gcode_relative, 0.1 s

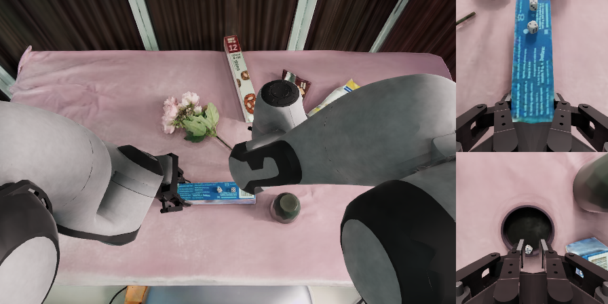R 460 -128 53, 0 0 -100, -95 30 0, 20. L 386 89 25, 0 -50 -86, -100 -1 0, 43. Camera 128 -33 872, 41 1 -91, -3 -100 -2

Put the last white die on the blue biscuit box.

T1 G91 G1 X0.2 Y-0.1 Z-0.8 A0.0 B0.0 C0.0 S20.0
T2 G91 G1 X0.0 Y0.0 Z0.0 A0.0 B0.0 C0.0 S43.0
